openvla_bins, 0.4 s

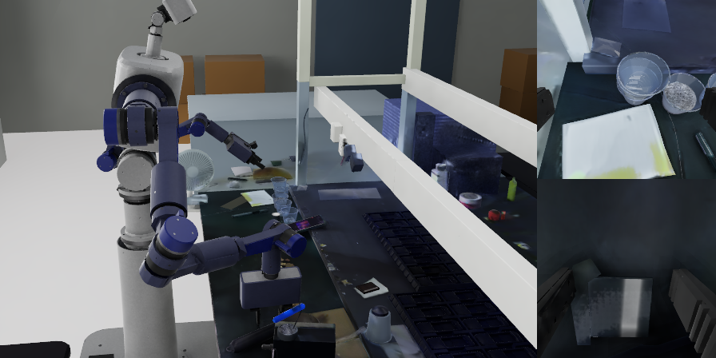R 2 364 1570, -3 86 51, 98 -8 18, 51. L -33 -63 2325, 78 55 30, 13 32 -94, 82. Camera 869, 0 -94 -34

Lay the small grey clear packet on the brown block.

128 129 129 128 127 128 82 128 128 128 128 128 128 252
